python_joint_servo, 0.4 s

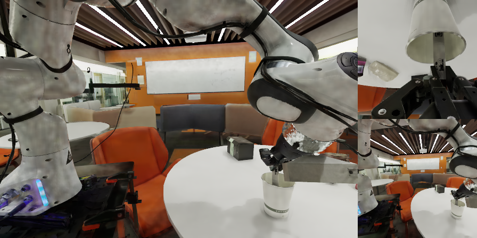R joints -42 43 25 -97 31 126 -120, 652 -92 146, 15 64 -75, -97 24 2, 17. Camera 312 -527 385, 13 97 -18, 99 -14 -4
arm.servo_j([-0.729, 0.752, 0.438, -1.700, 0.538, 2.204, -2.093])
arm.gripper.move(0.017)

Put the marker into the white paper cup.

arm.servo_j([-0.713, 0.790, 0.428, -1.691, 0.529, 2.256, -2.110])
arm.gripper.move(0.000)
